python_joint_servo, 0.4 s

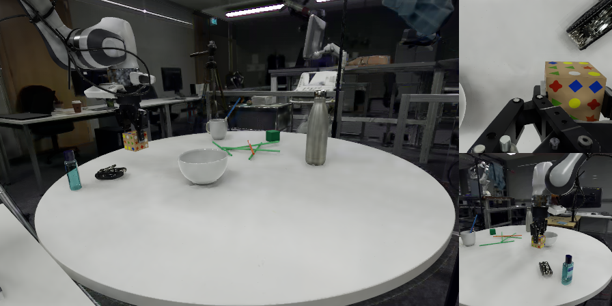R joints 12 8 5 -136 1 147 11, 495 158 122, 4 1 -100, -10 99 1, 54. Camera 65 -584 300, 74 61 -28, 63 -78 -3
arm.servo_j([0.217, 0.145, 0.091, -2.375, 0.012, 2.569, 0.199])
arm.gripper.move(0.054)

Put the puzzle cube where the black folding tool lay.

arm.servo_j([0.251, 0.478, 0.102, -2.027, -0.049, 2.511, 0.124])
arm.gripper.move(0.014)
